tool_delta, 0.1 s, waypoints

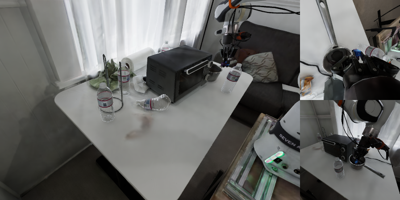R 531 384 899, 7 91 -42, 19 -42 -89, 26. Camera 530, 4 63 77, 100 -7 0

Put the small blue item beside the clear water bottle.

R535538517501503499474
